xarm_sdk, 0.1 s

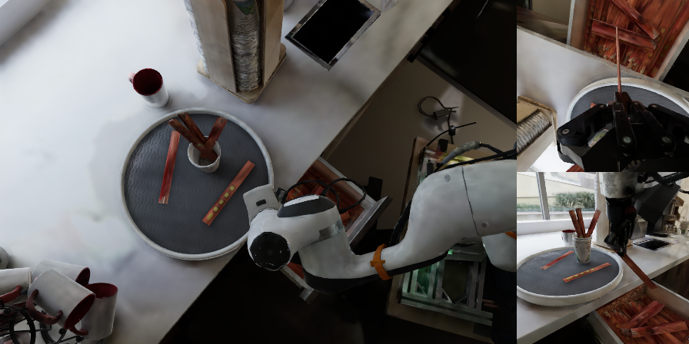R 524 107 146, 5 -38 -93, 17 92 -36, 5. Camera 524 262 1131, 6 -23 -97, -97 -26 0
arm.set_servo_cartesian([523.8, 106.7, 146.2, -158.6, 6.1, 171.9])
arm.set_gripper_position(49)

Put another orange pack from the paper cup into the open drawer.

arm.set_servo_cartesian([495.4, 110.7, 104.9, -156.9, -1.1, 182.4])
arm.set_gripper_position(4)
